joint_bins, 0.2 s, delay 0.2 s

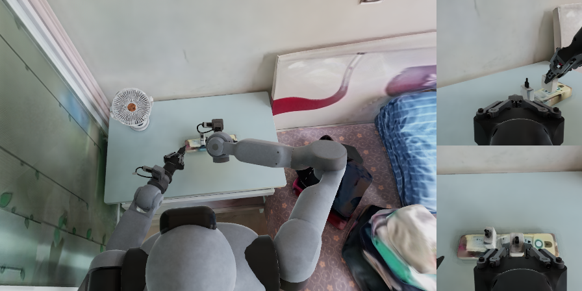R joints 10 57 -64 99 126 -12 64, 559 -70 79, 52 1 -85, 1 -100 0, 25. L joints 67 -64 -8 -107 -20 19 1, 528 63 96, 82 -47 -32, -50 -87 0, 0. Camera -45 -48 1268, 43 -2 -90, -9 -100 -2

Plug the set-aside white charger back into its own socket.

126 130 128 124 126 128 126 0 128 128 128 128 128 128 128 0
